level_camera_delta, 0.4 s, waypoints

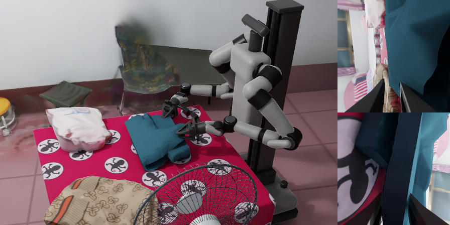R -25 1226 1729, -47 31 -82, -16 -95 -26, 30. L 47 1164 1519, -95 31 1, 31 95 8, 19. Camera 1275, 0 56 83, 100 0 0

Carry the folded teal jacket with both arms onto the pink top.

R496491501494500504470 L496492502500501499481
